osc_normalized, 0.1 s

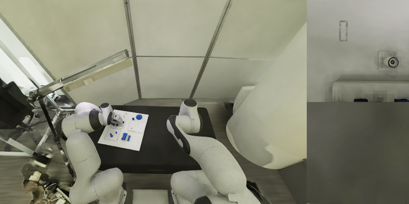R 332 -240 307, 1 0 -100, 2 -100 0, 78. L 559 341 29, 1 -1 -100, -20 -98 1, 19. Camera -121 -32 1116, 66 -2 -75, -3 -100 0

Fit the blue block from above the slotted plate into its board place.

[0.000, 0.000, 0.000, 0.000, 0.000, 0.000, -1.00, 0.000, -0.087, 0.077, 0.000, 0.000, 0.000, 0.49]
